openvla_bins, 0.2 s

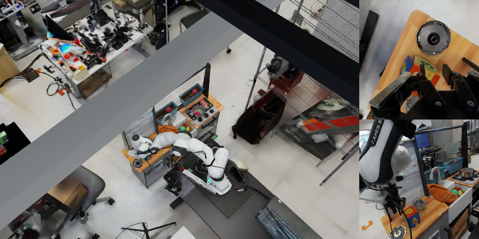R -366 325 3139, 0 51 86, -94 -30 18, 39. Camera 3153, 1 -51 -86

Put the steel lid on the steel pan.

118 145 132 129 128 130 111
